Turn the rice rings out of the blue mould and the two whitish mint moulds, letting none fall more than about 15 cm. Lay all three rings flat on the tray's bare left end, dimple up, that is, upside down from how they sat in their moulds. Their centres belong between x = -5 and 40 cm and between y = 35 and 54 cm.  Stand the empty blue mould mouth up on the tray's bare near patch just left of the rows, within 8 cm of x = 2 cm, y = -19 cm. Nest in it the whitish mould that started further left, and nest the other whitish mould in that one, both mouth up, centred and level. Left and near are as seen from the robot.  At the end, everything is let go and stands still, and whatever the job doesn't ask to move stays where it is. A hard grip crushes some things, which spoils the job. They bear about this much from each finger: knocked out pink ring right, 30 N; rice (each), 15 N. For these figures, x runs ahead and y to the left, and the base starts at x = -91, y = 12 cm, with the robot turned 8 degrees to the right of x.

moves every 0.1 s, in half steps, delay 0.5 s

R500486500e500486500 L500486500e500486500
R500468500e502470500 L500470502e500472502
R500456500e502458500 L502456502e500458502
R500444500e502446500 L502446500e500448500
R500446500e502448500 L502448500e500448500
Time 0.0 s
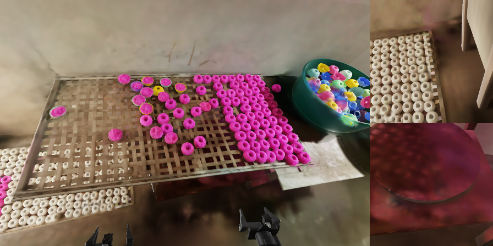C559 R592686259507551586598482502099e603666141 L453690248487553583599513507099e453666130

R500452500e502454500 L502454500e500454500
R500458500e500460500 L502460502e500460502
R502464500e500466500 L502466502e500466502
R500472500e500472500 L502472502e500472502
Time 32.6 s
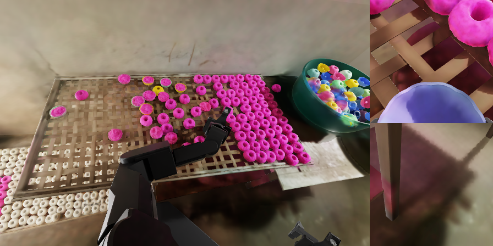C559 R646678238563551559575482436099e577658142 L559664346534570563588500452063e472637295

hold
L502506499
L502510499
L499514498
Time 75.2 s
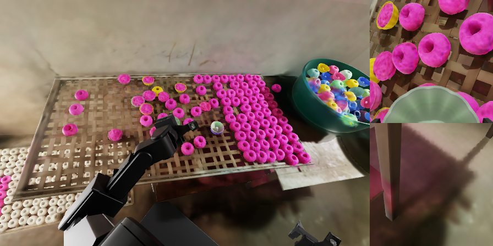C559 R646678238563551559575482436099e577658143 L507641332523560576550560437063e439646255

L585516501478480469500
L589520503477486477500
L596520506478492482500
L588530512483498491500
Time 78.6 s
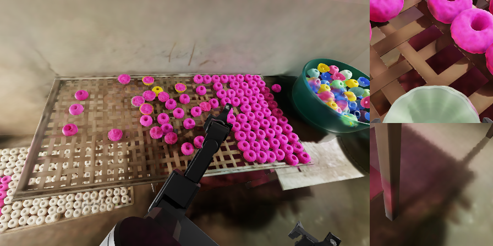C559 R646678238563551559575482436099e577658142 L558658346533570563589499454063e495658263

L506494498
L503496498
hold
hold
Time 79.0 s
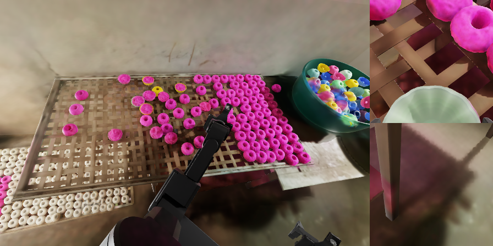C559 R646678238563551559575482436099e577658142 L559660347533571562588500453063e495658263

hold
L502502499
L500508497
L500512497
L499518496
L498522494
L497528492
L495528491
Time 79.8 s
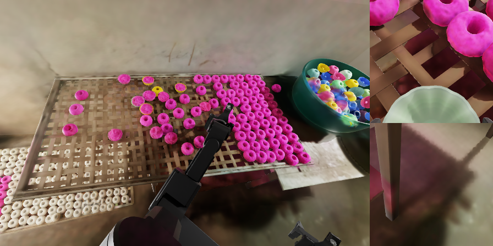C559 R646678238563551559575482436099e577658142 L560659347534570563588500453063e495658264

L497528492e484500500
L498524494e486500501
L493524495
L487524500
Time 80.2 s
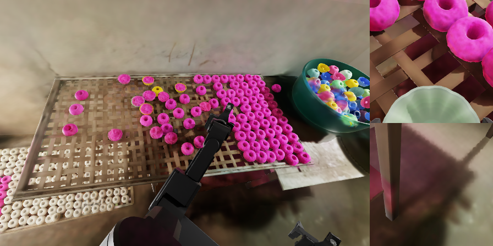C559 R646678238563551559575482436099e577658142 L560659348534569564588500453063e495658264

L489526499
L489522499
L488518497
L489516496
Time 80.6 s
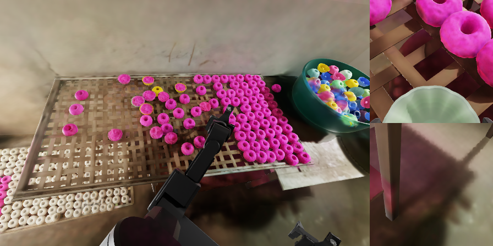C559 R646678238563551559575482436099e577658142 L561661347535569563588499452063e494658264

L489516499
L490514497
L492512499
L494506499
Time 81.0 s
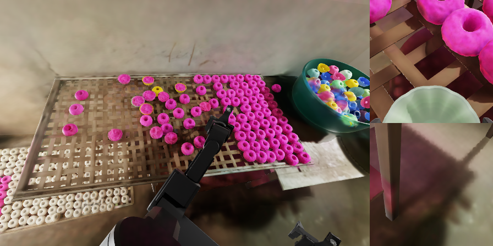C559 R646678238563551559575482436099e577658142 L561662347535569563588499452063e494658264

L497504500
L498502501
L497502500
hold
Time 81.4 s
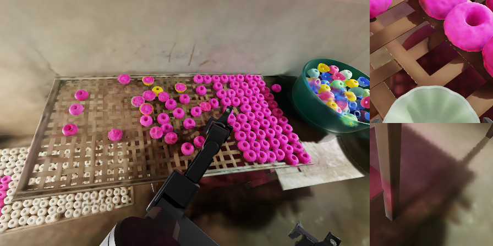C559 R646678238563551559575482436099e577658142 L560663347534570563588499452063e493658263

hold
L498504501
L498506501
L499508498
L499510498
L499510498
L498508497
L498508497
L498508497
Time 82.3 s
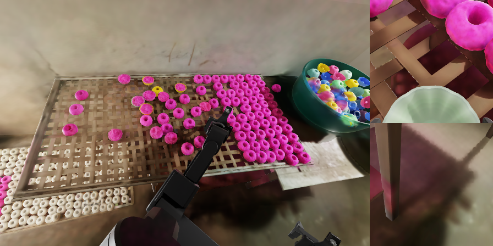C559 R646678238563551559575482436099e577658142 L560664347534570563588500453063e493658263

L498508497
L498508497
L499508498
L499508498
L499508498498500501518
L499508498498500501518
L499500498500500500512
L504480505
L507476505
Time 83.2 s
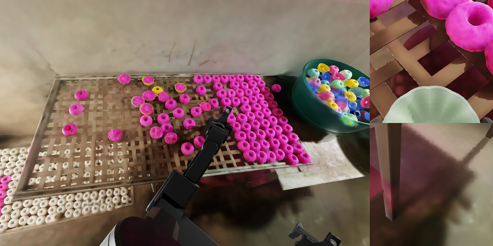C559 R646678238563551559575482436099e577658142 L560664347535569563588500452063e493658263

L505480503
L504480505
L503456500503500498509
L500432497502500499509
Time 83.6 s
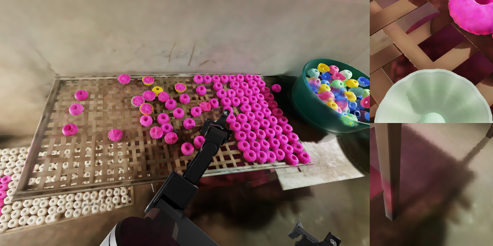C559 R646678238563551559575482436099e577658142 L559668346533572561588500453080e492659262

L488418479506500498505
L477418462510500497500
L461448431519500492500
L451484406527500489500
L446510397526500487500
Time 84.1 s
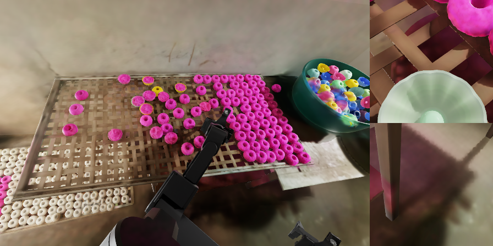C559 R646678238563551559575482436099e577658142 L559665345533573560588499452085e492658262

L460506404524502486500
L475494430518500488500e443502425
L483494450514500492500e457498452
L496496472509504498500
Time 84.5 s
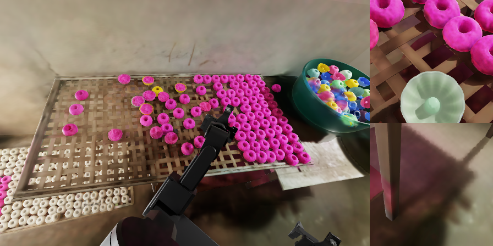C559 R646678238563551559575482436099e577658142 L554650338536564568588500453088e489660258

L494500489
L498500497
hold
hold
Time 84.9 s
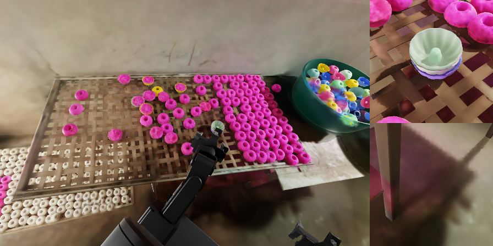C559 R646678238563551559575482436099e577658142 L546652323541549577588499453088e476663239

L499500496
hold
hold
hold
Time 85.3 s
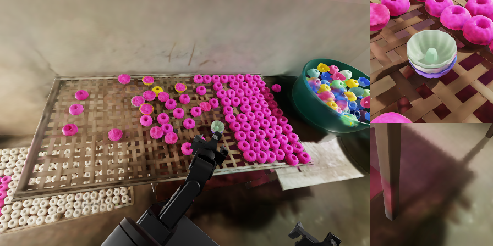C559 R646678238563551559575482436099e577658142 L546651321542547578588499452088e473663237

hold
hold
hold
hold
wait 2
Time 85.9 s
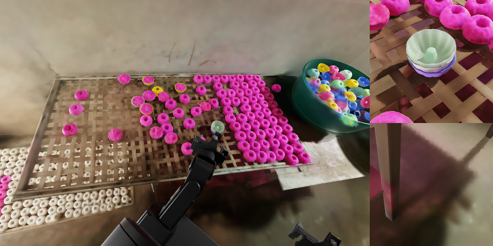C559 R646678238563551559575482436099e577658142 L546651321542547578588500452088e473662237

hold
hold
hold
hold
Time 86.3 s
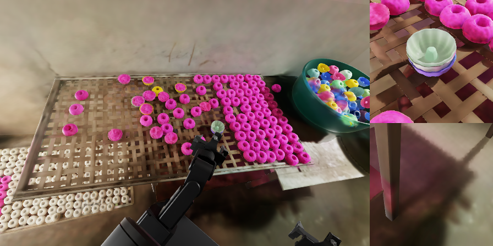C559 R646678238563551559575482436099e577658142 L546651321542547578588500452088e473662236

hold
hold
hold
hold
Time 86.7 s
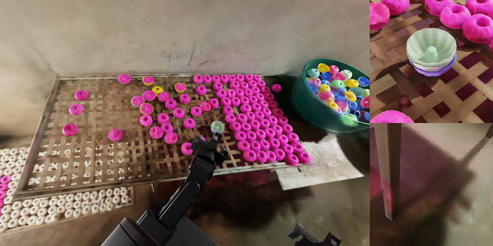C559 R646678238563551559575482436099e577658142 L546651321542547578588500452088e473662236

done
